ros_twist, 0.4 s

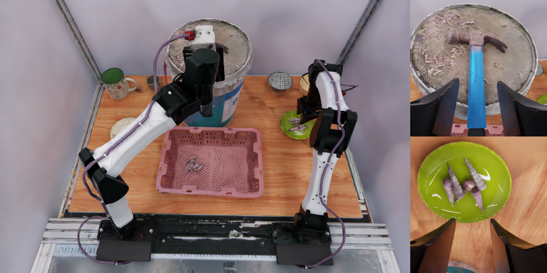R 447 -366 86, -5 -17 -98, -100 -6 6, 47. L 402 21 431, 99 -5 -15, -3 -100 8, 52. Camera -175 5 968, 51 3 -86, 2 -100 -2

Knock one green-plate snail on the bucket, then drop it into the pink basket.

right_twist: {linear: {x: -0.015, y: 0.007, z: -0.067}, angular: {x: 0.06, y: 0.15, z: 0.26}}
right_gripper: {position: 0.025}
left_twist: {linear: {x: 0.044, y: 0.000, z: -0.029}, angular: {x: 0.06, y: 0.04, z: 0.04}}
left_gripper: {position: 0.052}
